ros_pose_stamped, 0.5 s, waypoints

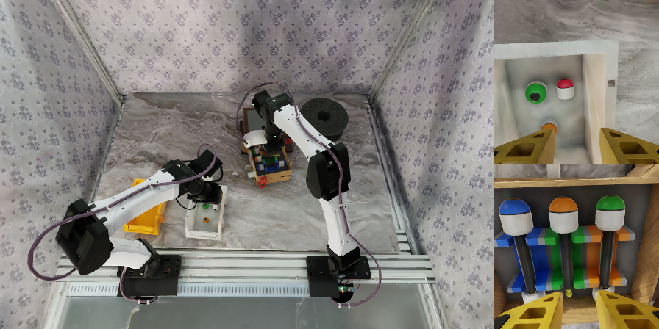R 395 -94 119, 5 0 -100, 98 20 5, 22. L 202 109 113, 15 -19 -97, -12 -98 17, 28. Camera -138 -15 952, 49 1 -87, 1 -100 0
right_pose: {position: {x: 0.3950, y: -0.0944, z: 0.1195}, orientation: {x: 0.633, y: 0.773, z: 0.016, w: 0.022}}
right_gripper: {position: 0.0218}
left_pose: {position: {x: 0.2025, y: 0.1095, z: 0.1134}, orientation: {x: 0.991, y: -0.053, z: 0.078, w: 0.092}}
left_gripper: {position: 0.0276}

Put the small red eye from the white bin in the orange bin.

right_pose: {position: {x: 0.3853, y: -0.0923, z: 0.1055}, orientation: {x: 0.630, y: 0.777, z: -0.002, w: 0.002}}
right_gripper: {position: 0.0229}
left_gripper: {position: 0.0280}
